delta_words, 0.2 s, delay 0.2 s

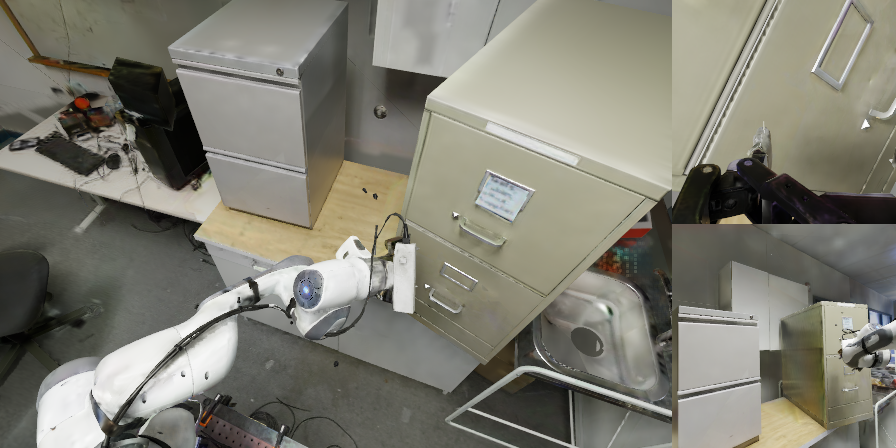R 190 720 454, 69 54 48, -2 68 -73, 82. Camera 1110, 0 77 63, 100 0 0

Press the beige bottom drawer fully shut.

R left 23 up 10 near 28 tipleft 1 close 1
